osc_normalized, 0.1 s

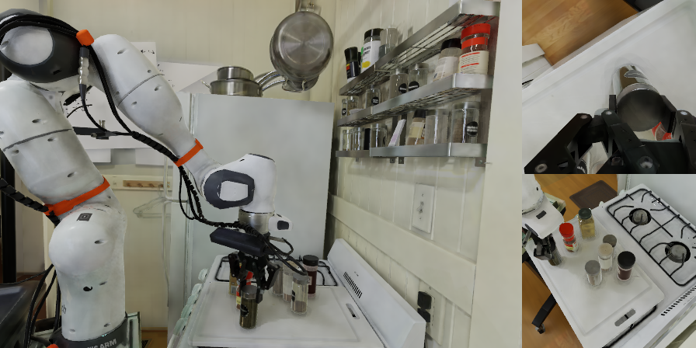R 338 -34 118, -1 1 -100, -55 83 1, 45. Camera 75 -609 467, 43 90 -7, 90 -42 5

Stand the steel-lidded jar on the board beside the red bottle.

[0.002, 0.000, -0.001, 0.000, 0.000, 0.000, 0.88]
